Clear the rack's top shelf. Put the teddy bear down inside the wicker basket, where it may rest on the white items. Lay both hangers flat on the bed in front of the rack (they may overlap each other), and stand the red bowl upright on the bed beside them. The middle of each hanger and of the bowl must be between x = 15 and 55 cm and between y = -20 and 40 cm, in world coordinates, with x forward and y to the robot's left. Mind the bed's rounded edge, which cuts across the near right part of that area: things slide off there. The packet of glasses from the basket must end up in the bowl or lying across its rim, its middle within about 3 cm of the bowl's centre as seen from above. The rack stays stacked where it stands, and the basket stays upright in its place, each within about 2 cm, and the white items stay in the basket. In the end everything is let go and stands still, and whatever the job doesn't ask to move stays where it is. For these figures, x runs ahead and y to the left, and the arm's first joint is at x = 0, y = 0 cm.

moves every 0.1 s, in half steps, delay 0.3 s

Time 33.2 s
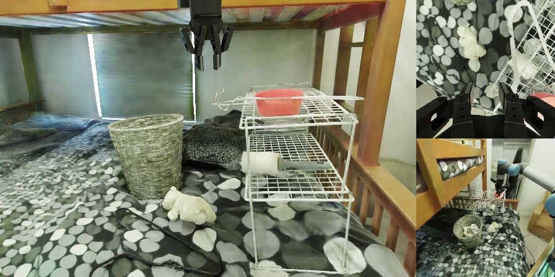C517 R505509432504600504592495539033

R518526504
R508508500
R502498498
hold
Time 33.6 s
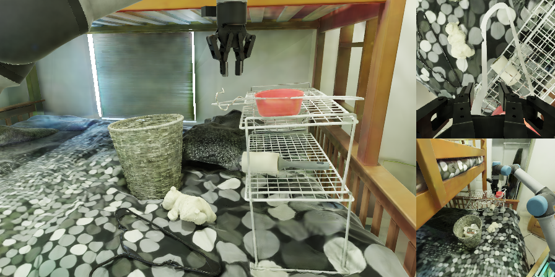C517 R518514440502600502588497547033

R502496498
R502496496
hold
hold
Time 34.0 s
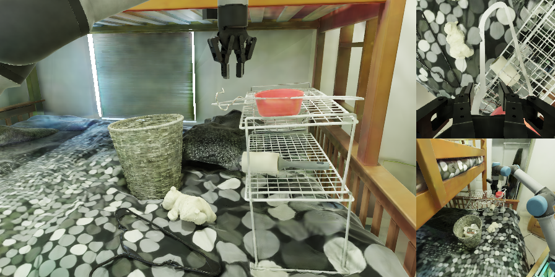C517 R518515440502600502588497547033

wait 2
R496518496
R490538490
R492560492
R496568496
R502560500
R500548500
R500522500502498500466
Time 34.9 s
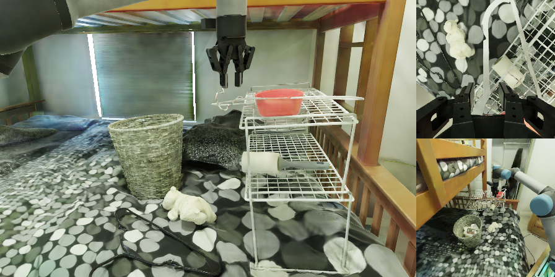C517 R517522439502600502588497547033

R498508500500498500466
R498496500500498500469
R500496500500500498484
R500500502502500500489
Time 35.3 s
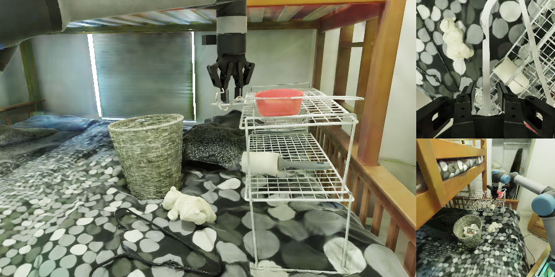C517 R518531439502600502588497547023

R498500502500500500490
R498498500500500500490
hold
hold
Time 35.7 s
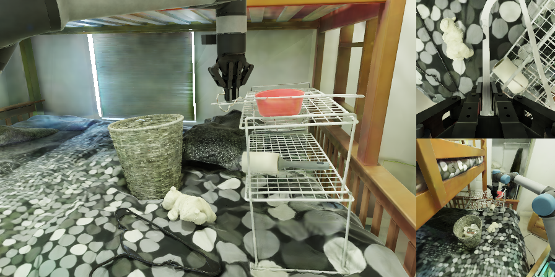C517 R518530439502600502588497548010

hold
hold
hold
hold
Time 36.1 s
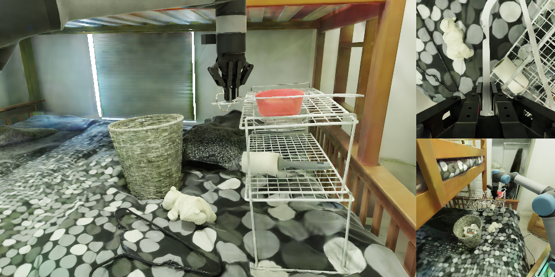C517 R517530439503600502588497548010

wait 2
R508482506
R514466512
R510430512506498500490
R500408504510498502490
R458402491514496502490
R422414482514496502490
R380450476512496500490
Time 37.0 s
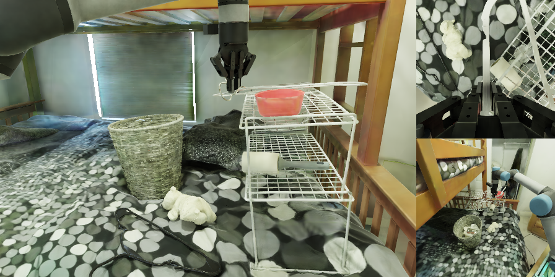C517 R519521440503600504588496548010

R364472477510496500490
R352496477508498500490
R354496477508498500490
R354504477508498500490
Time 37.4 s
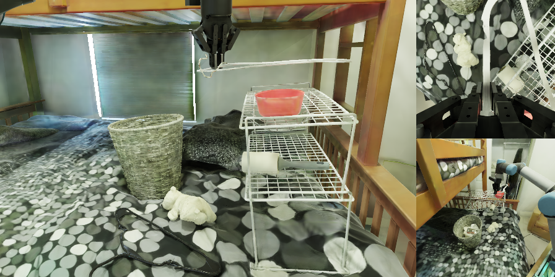C517 R504508437501599512587493549010

R354508477508498500490
R356528479508498500490
R360542481506498500490
R374570485506498500490
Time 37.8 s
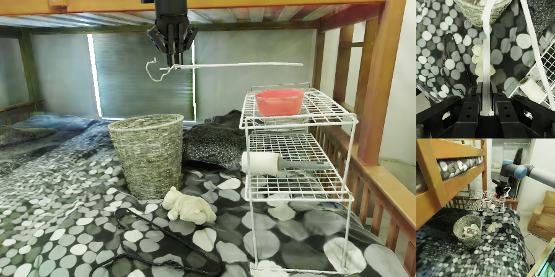C517 R478508433501599517586490550010

R384586488
R406612490
R422622494502498500490
R444636497
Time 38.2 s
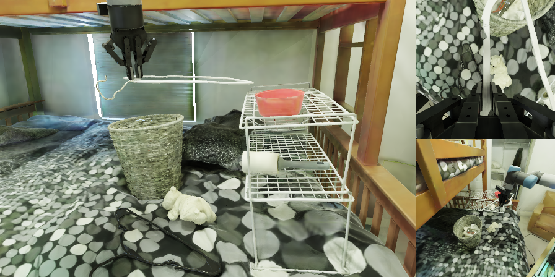C517 R454517429501598521586488550010

R454638499
R466644501
R472646503
R478648504
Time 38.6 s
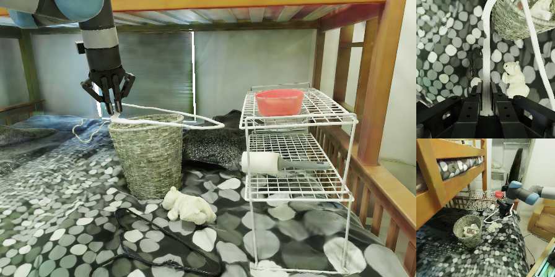C517 R441539428501597522585488551010

R478650504
R480648504
R480646504
R484636502
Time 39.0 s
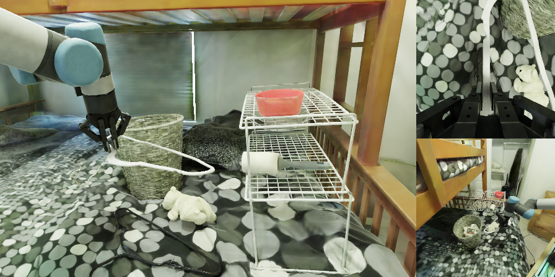C517 R436565429501597523585487551010

R484632500
R490620500
R492616500
R496596498
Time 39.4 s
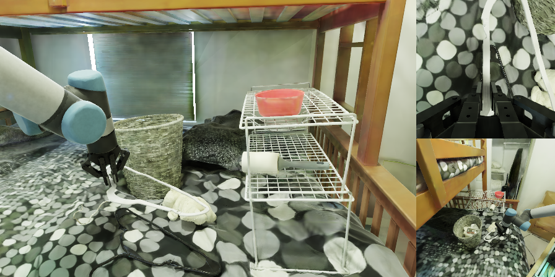C517 R433590430501597523585487551010

R496578498
R496554498
R496544498
R496526496500500502524
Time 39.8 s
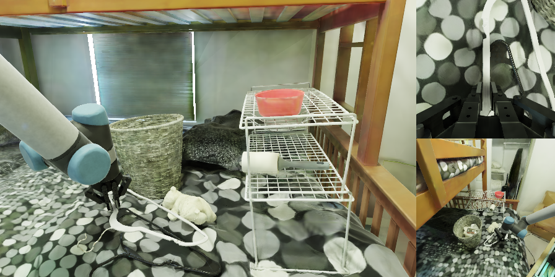C517 R433608430501597523585487551010

R496514496500500502524
R496506496500500502524
R498504498500500500513
R498504498
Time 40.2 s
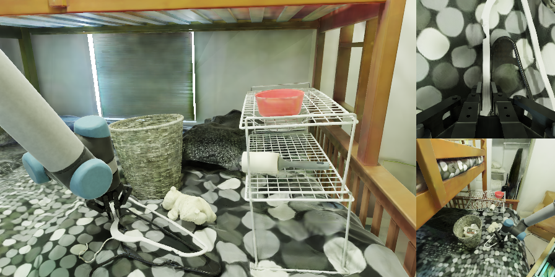C517 R433615430501597523585487551015

hold
R498504498
hold
hold
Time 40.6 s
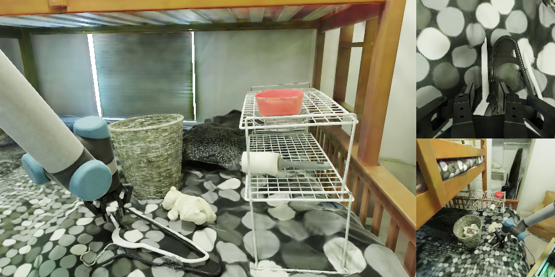C517 R433615430501597523585487551033

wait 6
R500478496
R500456490
R500416482
R502392476
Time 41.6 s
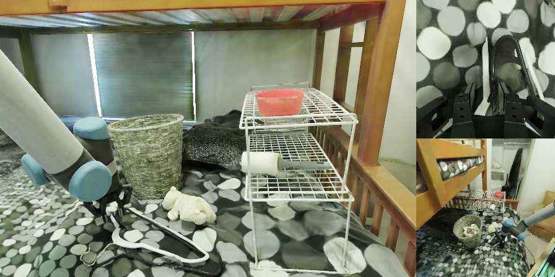C517 R432615429500597523585488551033

R513368472500496498500
R525360472500494496500
R543358475498488494500
R556360477498484492500
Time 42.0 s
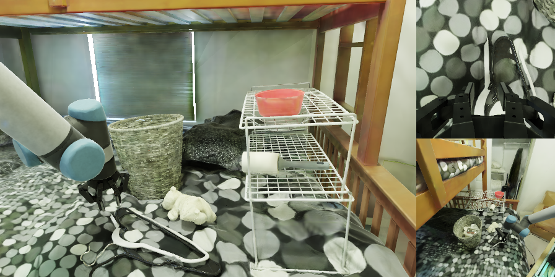C517 R432601426500597522585488551033

R570364479498478490500
R574366480498478488500
R576370482498478488500
R576370482498478490500
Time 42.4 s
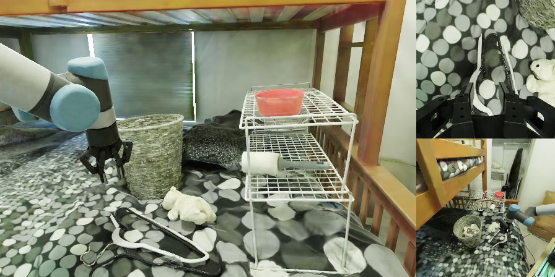C517 R439577421501598521580487558033

R578370480498478490500
R578368478498476490500
R580372478498478488500
R584374480498476488500
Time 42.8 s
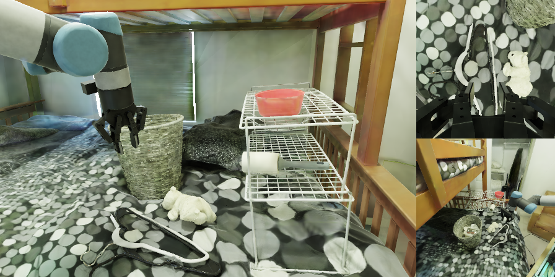C517 R452555418504598520570483569033

R590380480498478488500
R596386478498476490500
R604398478498478490500
R610404478496478490500
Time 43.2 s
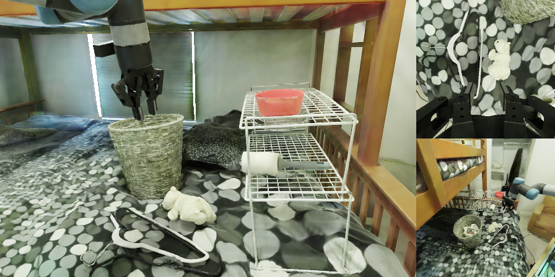C517 R467533414507598519558480579033

R620420478496478490500
R628430479496478490500
R636452479498480490500
R640464481498482492500
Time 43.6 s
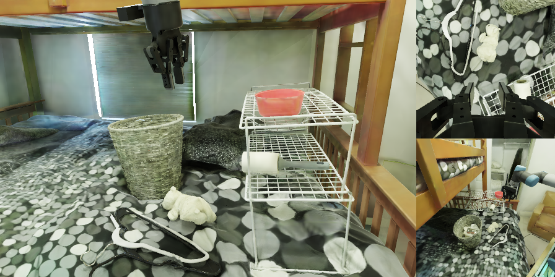C517 R486515410510598519545478587033

R642480483498484494500
R644484483498484494500
R636498487498486492500
R628506489498486494500
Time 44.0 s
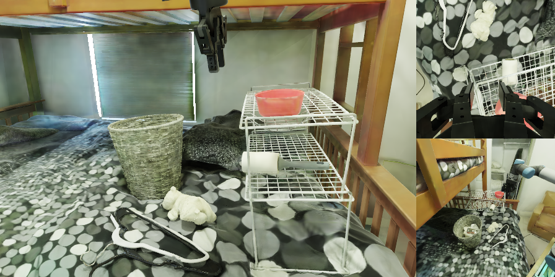C517 R510507407513597519532478592033

R590522496498492496500
R558530499500494498500
R520524500
R510510498
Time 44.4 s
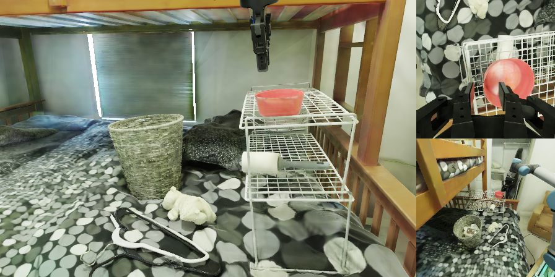C517 R534507405515597519523478595033

hold
hold
hold
R504514496500502502500
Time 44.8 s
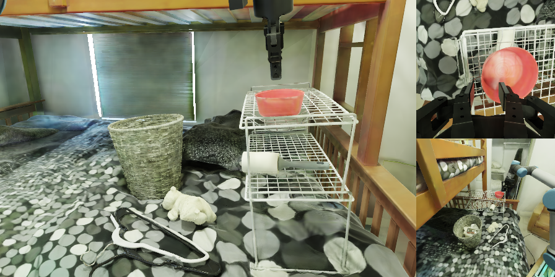C517 R539511405515597519521478595033

R506530496500502504500
R510552500
R510564504502500504500
R510568508
R508564510
R506550510
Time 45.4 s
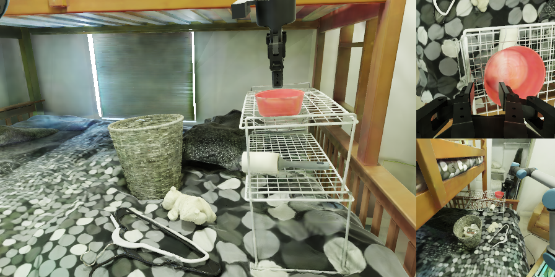C517 R540516405514597519522478595033

R504542510
R502524508498500500466
R500512504498500500466
R498504502500500500469
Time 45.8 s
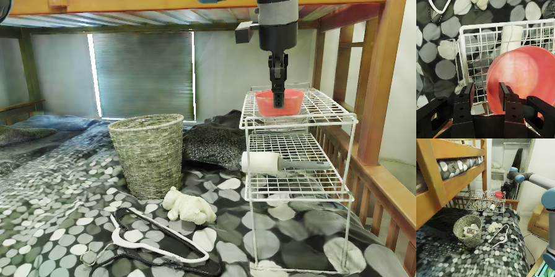C517 R542527406513597520523477595033

R498502502500500502484
R498502502500500502495
R498502502500500502495
R498502502500500500495
